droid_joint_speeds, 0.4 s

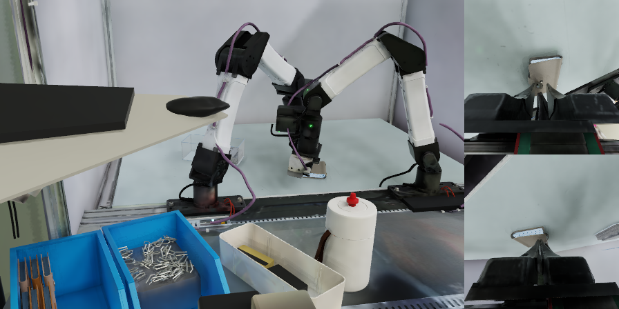R joints 73 106 66 -47 16 -80, 171 -14 37, 28 -2 -96, 44 89 11, 0. L joints -50 112 78 -38 8 -35, 223 -31 47, 9 -33 -94, -30 -91 29, 23. Camera -1033 393 534, 93 -14 -35, -15 -99 0

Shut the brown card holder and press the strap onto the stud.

[0.00, 0.00, 0.01, -0.01, 0.00, 0.00, 1.00, 0.00, 0.00, 0.00, 0.00, 0.00, 0.00, 0.74]
